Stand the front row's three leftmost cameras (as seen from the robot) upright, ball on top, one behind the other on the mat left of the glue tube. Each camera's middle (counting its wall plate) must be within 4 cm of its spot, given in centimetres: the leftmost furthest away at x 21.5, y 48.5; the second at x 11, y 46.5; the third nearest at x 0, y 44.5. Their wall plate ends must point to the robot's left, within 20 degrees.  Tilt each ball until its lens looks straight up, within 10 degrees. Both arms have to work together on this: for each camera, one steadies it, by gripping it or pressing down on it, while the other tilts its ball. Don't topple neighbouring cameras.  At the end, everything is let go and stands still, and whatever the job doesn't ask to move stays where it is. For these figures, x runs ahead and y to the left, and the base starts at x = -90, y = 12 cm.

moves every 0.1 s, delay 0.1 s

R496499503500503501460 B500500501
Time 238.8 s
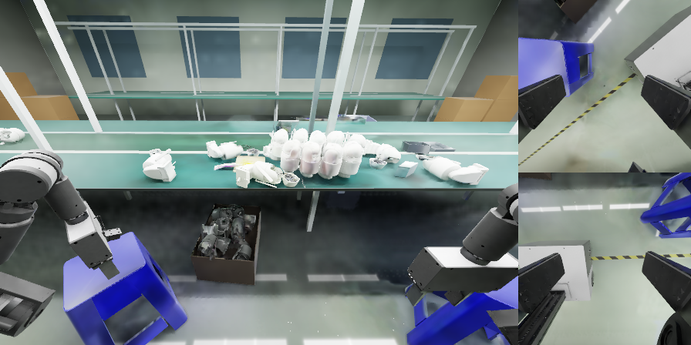C530 R606621305501600501600499500086e642594282 L398619325501600500574499433086e368592292 E500530

R492497507501506502460
R481496513501512504460
R473495519501517507460e495490510
R461494524501524510465e490491513
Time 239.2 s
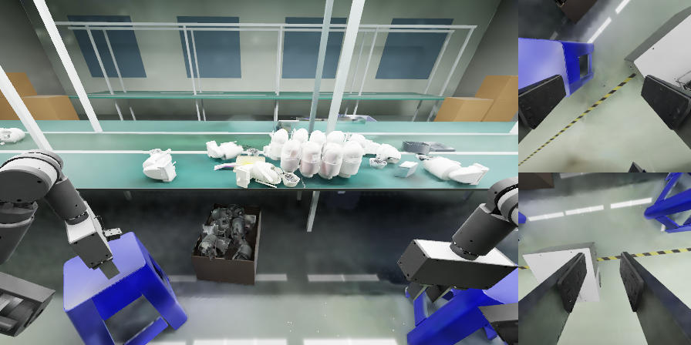C530 R600621308497600501599503488028e639594284 L398619325501600500574499433086e368592292 E500530

R454493527501530511481
R447494522500534513500
R444495517499537515500
R443495512497538516500
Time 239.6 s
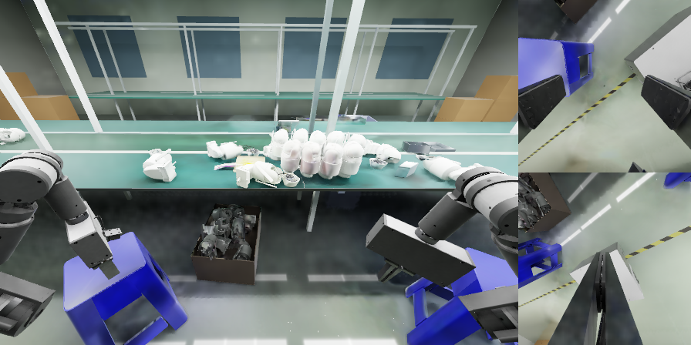C530 R579619317481598506580519443000e632593290 L398619325501600500574499433086e368592292 E500530

R444494508495538517500e464521507
R447491505494535517500e461523506
R448490502493532517500
R459490502494526514500
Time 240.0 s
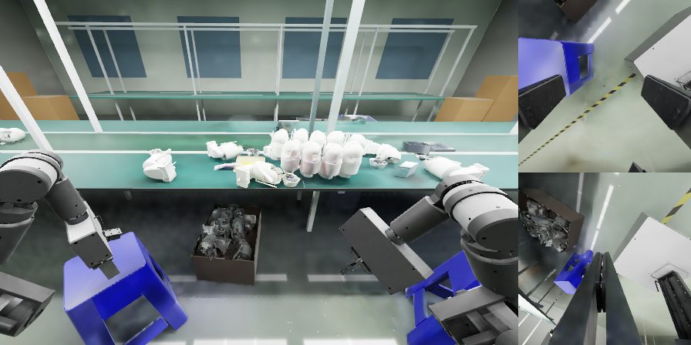C530 R556616320464592513533526409000e619600293 L398619325501600500574499433086e368592292 E500530

R468492502495520511500
R479494502497514508500e478511499
R488496502498509505500e480510498
R495497502499504503500
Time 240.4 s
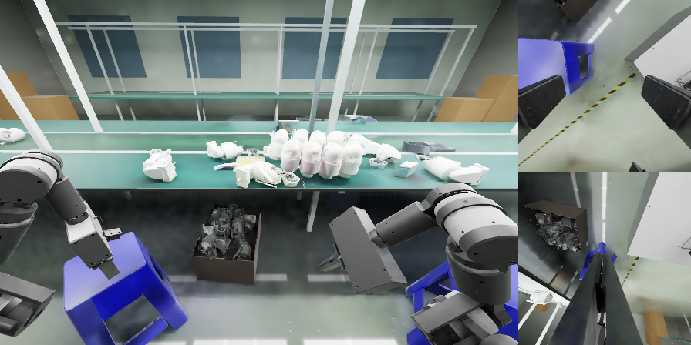C530 R543614320455588518504522403000e610604293 L398619325501600500574499433086e368592292 E500530

R500498502
R501499502
R501499502
R502498502
R502498502
hold
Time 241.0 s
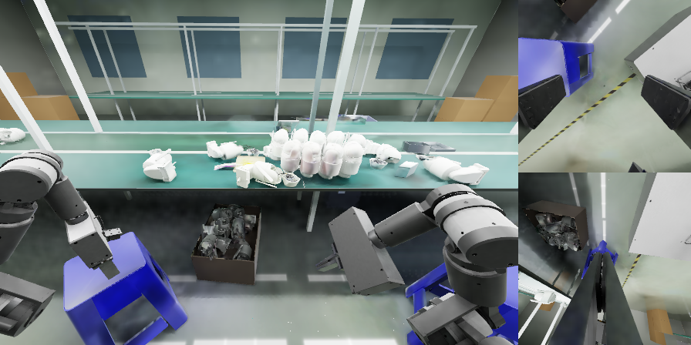C530 R542614320454587518502521402000e608605292 L398619325501600500574499433086e368592292 E500530

hold
L499501499e498500499
L496504497499498499500e494501495
L492507494497495497500e489503491
L486511491495492496500e483503485
L482513489495489495500e477503480
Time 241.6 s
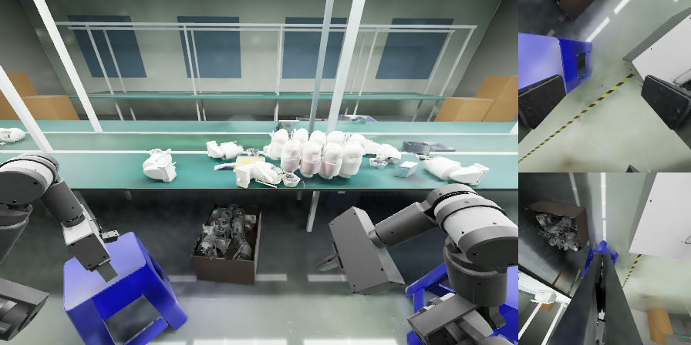C530 R543614320454587518501521402000e608605292 L396621323504600497577495436086e365593289 E500530

L479514487494487494500e473502475
L476514484494485494500e470499470
L473512483494483494500e467496466
L470508483495481494500e467491462
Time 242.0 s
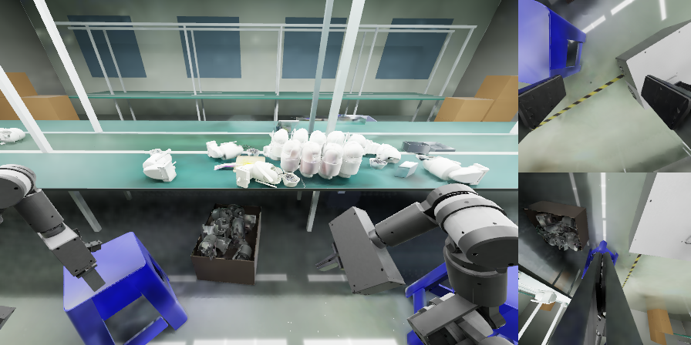C530 R543614320454587518501521402000e608605292 L387627317514599490587483454086e353593278 E500530

L469503483496480495500e467485460
L468498485497479495500e469479459
L468492488499479496500e472472459
L469486492500479498500e475464461
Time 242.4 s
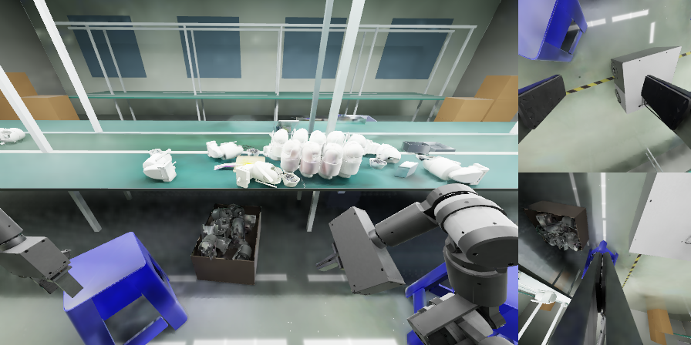C530 R543614320454587518501521402000e608605292 L374627311525596492595474482086e340586262 E500530

L471478497501480499500e480457465
L475471503503481500500e485452469
L482466509505483501500e491448475
L489461515506486502500e497444481
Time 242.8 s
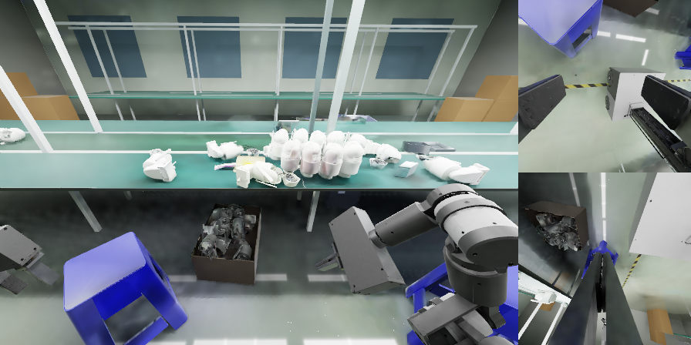C530 R543614320454587518501521402000e608605292 L363617311528596503596472510086e332568248 E500530

L499459520507488502500e503442489
L510457526508491502500e510443496
L522460530507495502500e516443505
L534463532506497502500e521447513
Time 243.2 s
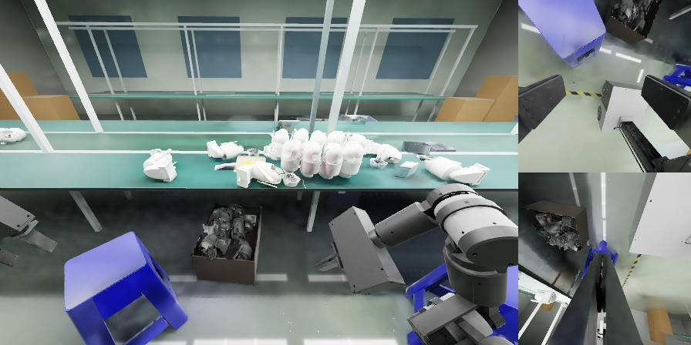C530 R543614320454587518501521402000e608605292 L365599321524595518594472522086e334544244 E500530

L546469532505500501500e525452519
L556475530505503500500e528458522
L564482526504504498500e530464525
L570488522502505497500e531470527
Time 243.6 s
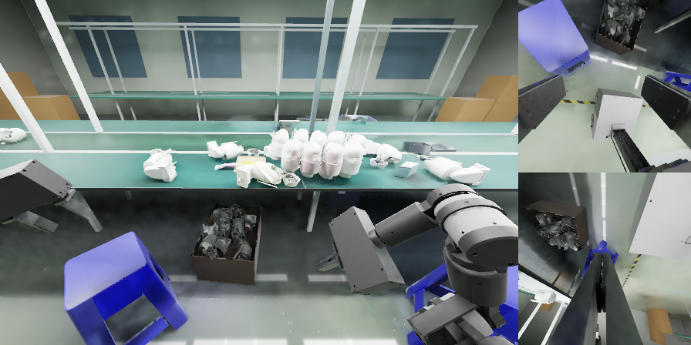C530 R543614320454587518501521402000e608605292 L385586334524594526594471519086e345525252 E500530

L572494516501506496500e532476529
L572500510500507496500e531482528
L568504505498506496500e530487527
L562506500497506496500e527491524
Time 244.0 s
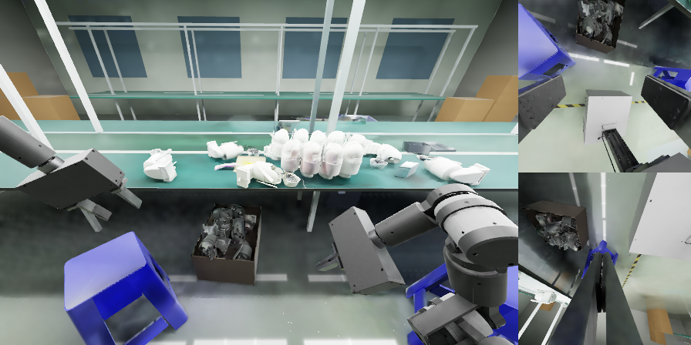C530 R543614320454587518501521402000e608605292 L415584340532592525593465511086e357516263 E500530

L554507497498505496500e523494519
L543507495498504496500e518496515
L531505495498503497500e513498511
L518503497e508499507
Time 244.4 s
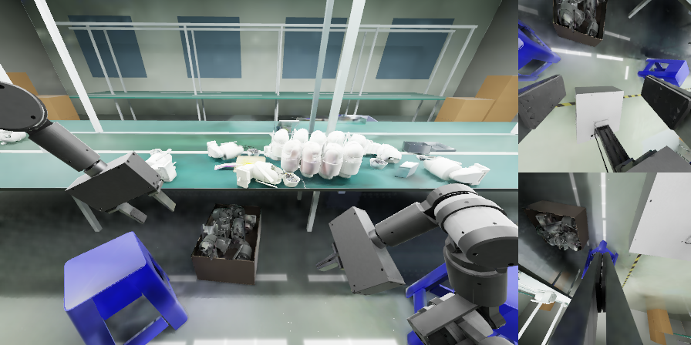C530 R543614320454587518501521402000e608605292 L436586339539590520591460506086e366513270 E500530

L507501499e504500503
hold
hold
hold
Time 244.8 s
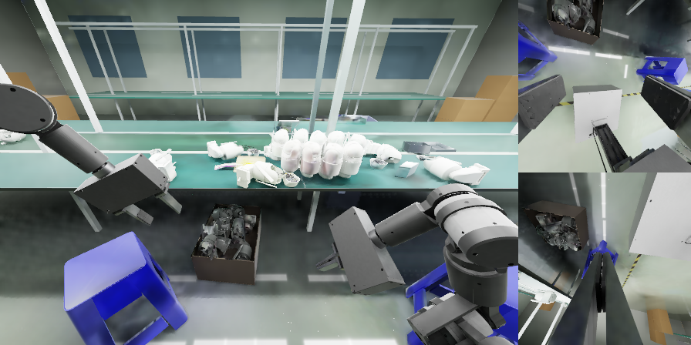C530 R543614320454587518501521402000e608604292 L439587339540590519591459505086e367512272 E500530

hold
R500493500e499492501 L500493500e500493501
R500486500e499485501 L500486500e500486501
R500483501e500482498 L500483500e499481502
R500482500e500480498 L500481500e498479502
R500482500e500480499 L500481500e499481502
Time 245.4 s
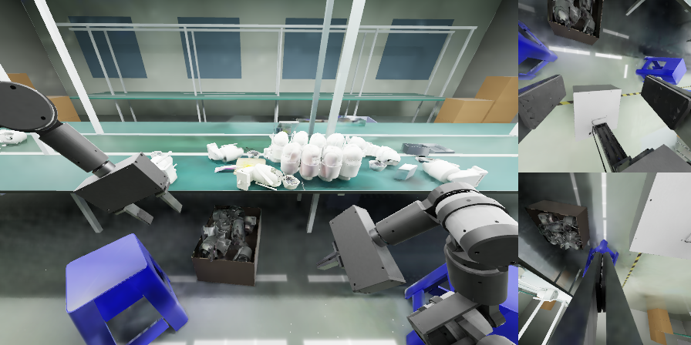C530 R537610320454587519501522402000e602602293 L433584339540590518591459506086e362510272 E500530

R500482500e499481498 L500483500e498481502
R500481500e499480497 L500482500e498479502
R500482500e499480499 L500482500e500480502
R500483500e500481497 L500482500e498480503
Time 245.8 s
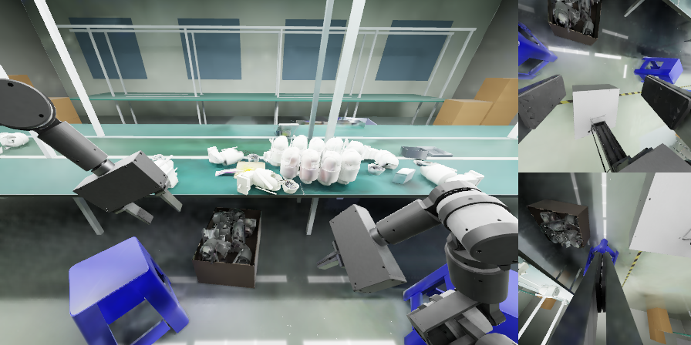C531 R538609319454587519502522402000e604601292 L435582337540590519591459506086e364509270 E500530

R500481500e500480497 L500481500e498478503
R499481500e499480498 L500482501e499480502
R499482500e499481500 L500481501e500481501
R500483500e500482497 L500482500e498481502
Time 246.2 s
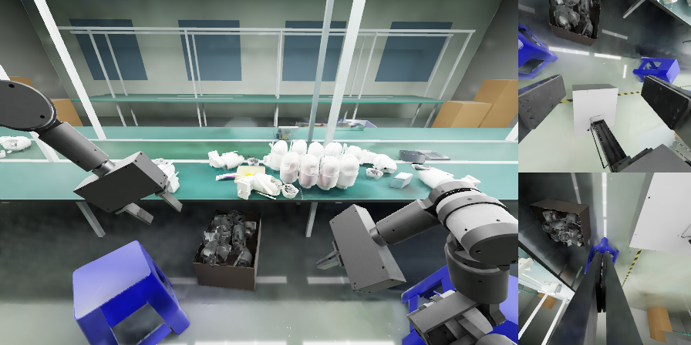C530 R541615320454587519500522402000e606606292 L438588339540590518591459505086e366515272 E500530

R500482500e500480497 L500481500e498479502
R500482500e500480499 L500482500e500480501
R500482500e499481497 L500483500e498480502
R500481500e499480497 L500481500e498479502
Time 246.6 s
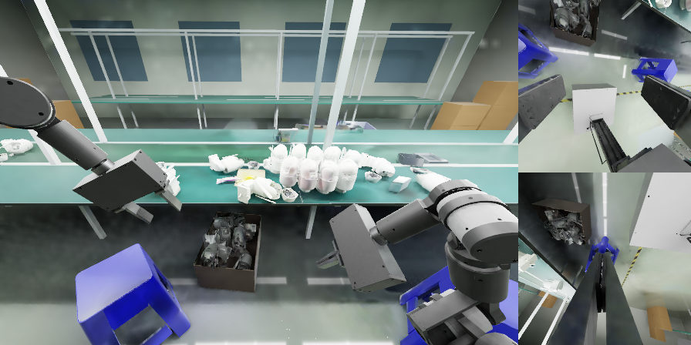C530 R540610320454587518502522402000e606602293 L437583338539590519591459506086e366510269 E500530

R500482500e500480498 L500481500e499480502
R500490500e500488496 L500490500e498487502
R500495499e499494496 L500496500e497492503
Re499498497 Le498497503
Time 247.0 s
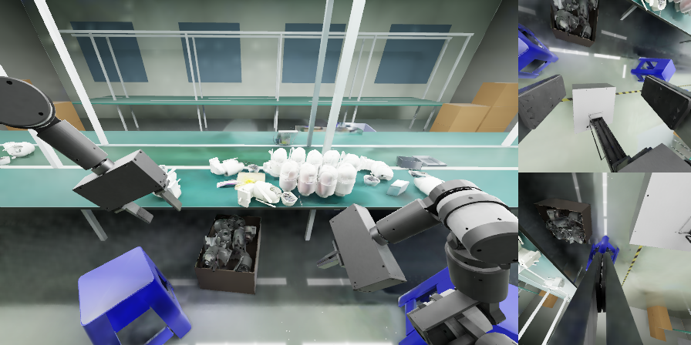C530 R541610319454587519501522402000e607602293 L438583337540590519591459506086e367510270 E500530

Re500498497 Le498496502
Re500498497 Le498496502
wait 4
B505498498
B509497496
B514495494
B517493493
B518492493
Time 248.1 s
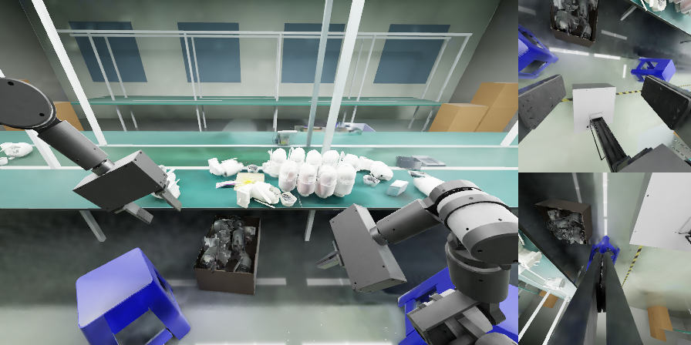C530 R541609320454587519502522402000e607601294 L438582338539590519591459506086e367509270 E500530

B518492493
B518492493
B518492493
B518492492
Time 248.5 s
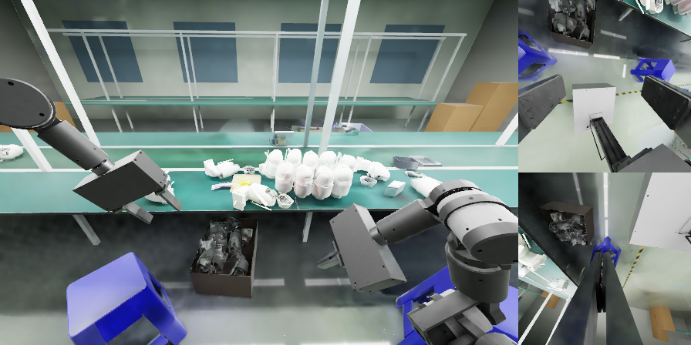C529 R542609323454587518502522402000e608601297 L439583341539590519591459507086e368510273 E500530

B518492492
B518492492
B518492492
B519492493
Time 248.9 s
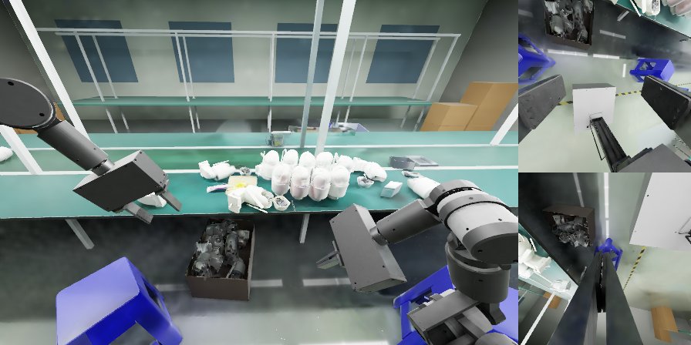C530 R546613321454587519502522402000e611605294 L442587339539590519591459506086e372514271 E500530

B519492493
B519492493
B518492493
B518493492
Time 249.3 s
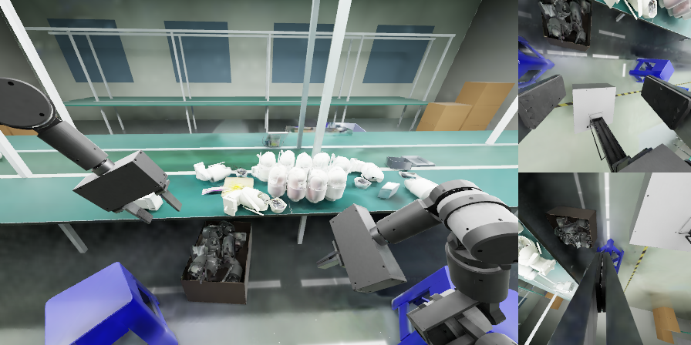C530 R544610321454587519501522402000e609602294 L440583340540590519591459505086e369510273 E500530

B518493492
B518493492
B518492492
B518492493
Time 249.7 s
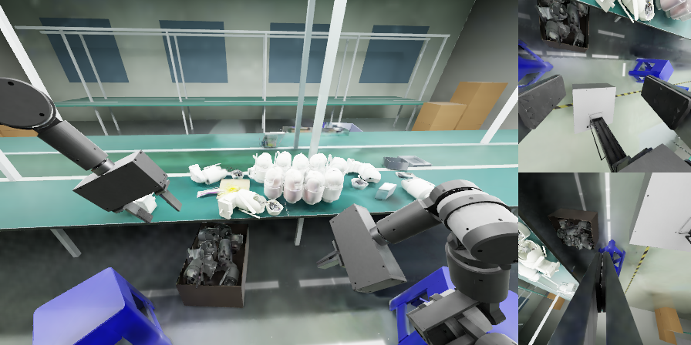C530 R541610319454587519500522402000e606601292 L438583338540590518591459505086e366510271 E500530

B518492493
B519492493
B519492493
B519492492
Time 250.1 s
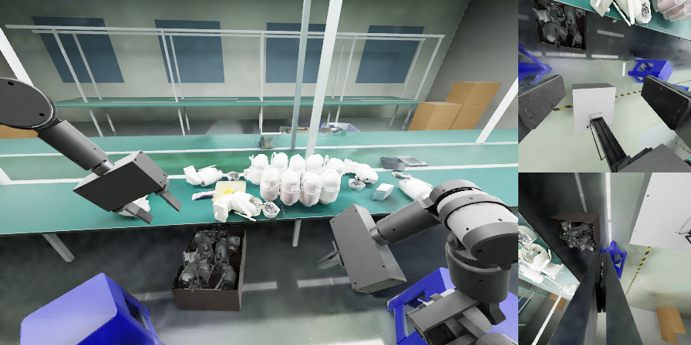C529 R541608324454587519501522402000e606599297 L438581343540590519591459505086e366508276 E500530

B519492492
B518492492
B518492492
B518492493
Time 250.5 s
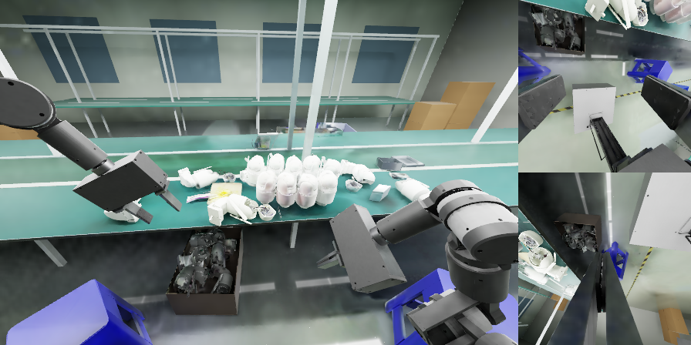C530 R542610320454587519500522402000e607601292 L439583339540590518591459505086e367510273 E500530

B518492493
B518493493
B518493493
B518493492
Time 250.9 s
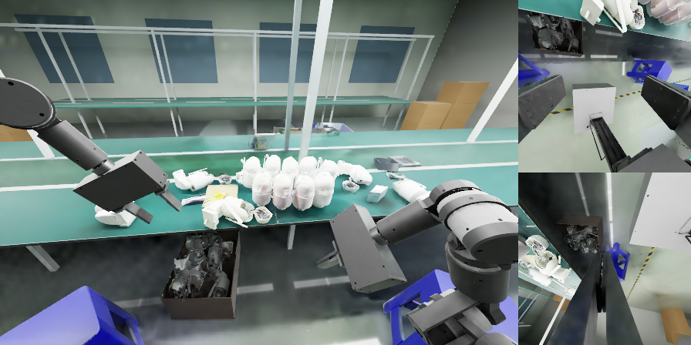C530 R541608317454587519501522402000e606600290 L438582336540590518591459505086e366509269 E500530

B519492492
B519492492
B519492492
B519492493
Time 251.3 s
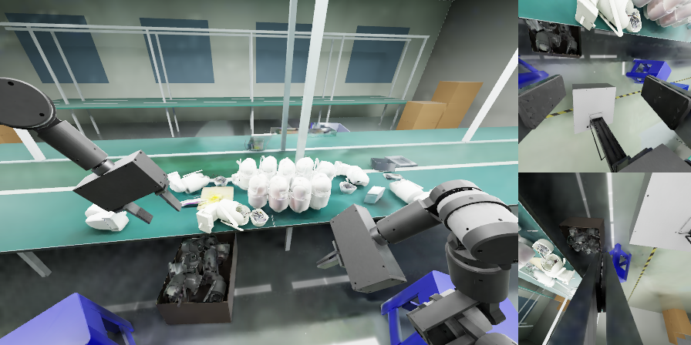C529 R543609321453587518503522402000e609600295 L440582338539590519591459507086e370509269 E500530

B518492493
B518492493
B518492492
B518492492
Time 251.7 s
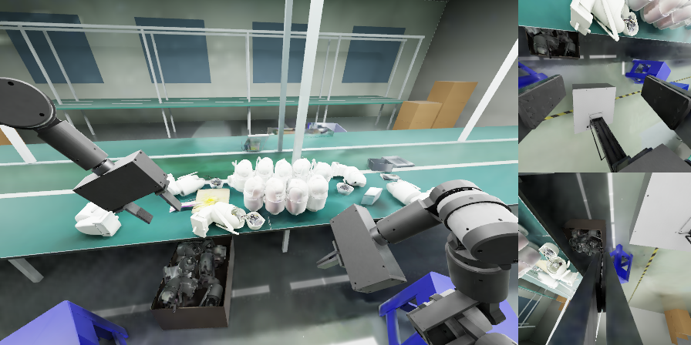C531 R539611318454587519500522402000e604603291 L436584338540590518591459505086e364511271 E500530

B518493492
B519493492
B519493493
B519492493
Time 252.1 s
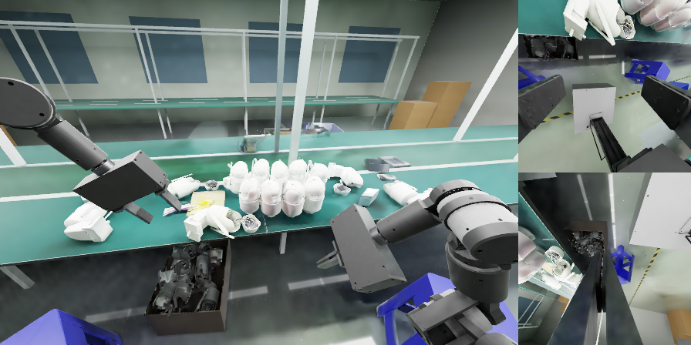C529 R541607324454587519501522402000e606599296 L438581343540590518591459505086e366508276 E500530

B518492492
B518492492
B518492492
B518492493
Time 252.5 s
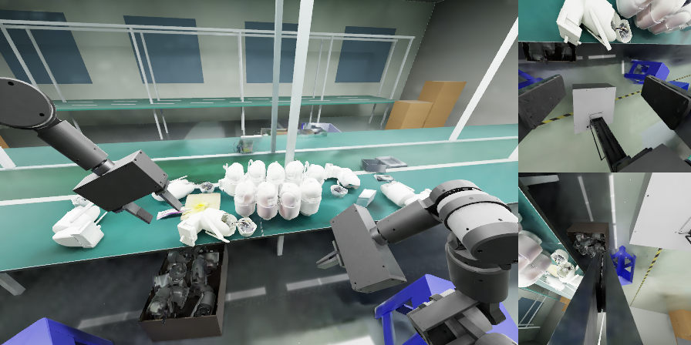C530 R541609319454587520499522402000e606601291 L438583340540590518591459504086e366510273 E500530

B519492493
B519492493
B519493493
B518493492
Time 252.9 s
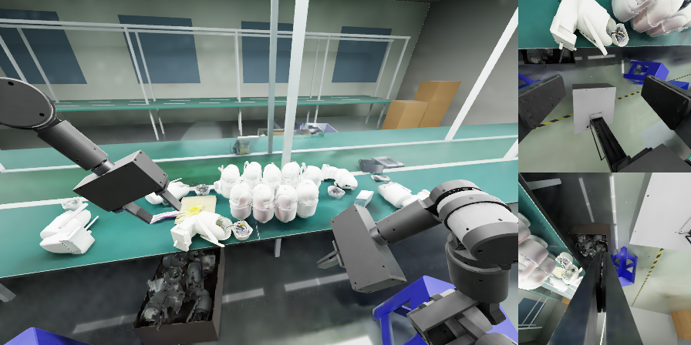C530 R541611317454587519501522402000e606603290 L438584336540590519591459506086e366511268 E500530

B518493492
B518492492
B518492492
B519492493
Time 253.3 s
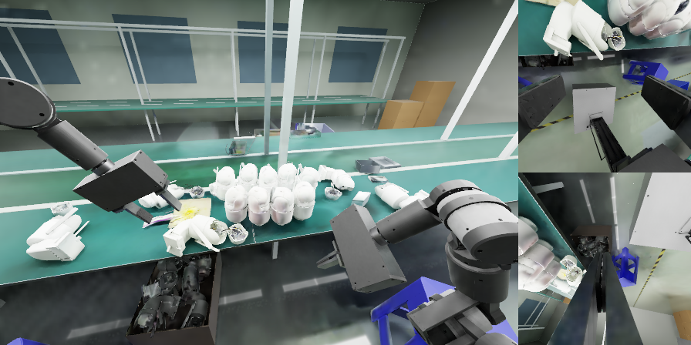C530 R540609317454587519500522402000e605601290 L436582337540590518591459505086e365509270 E500530

B519492493
B519493493
B518493493
B518493492
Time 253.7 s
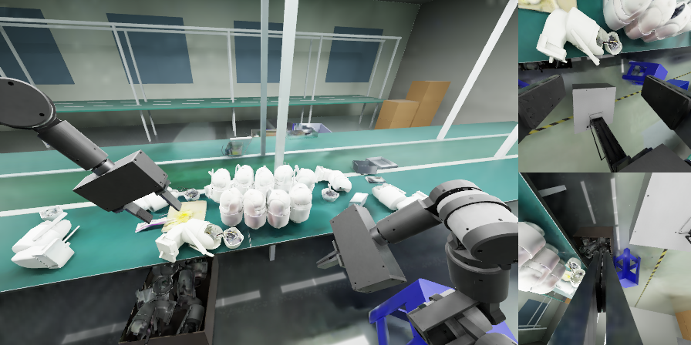C530 R542610320454587519501522402000e608601293 L439583339540590519591459506086e368510271 E500530

B518492492
B518492492
B519492492
B519492493
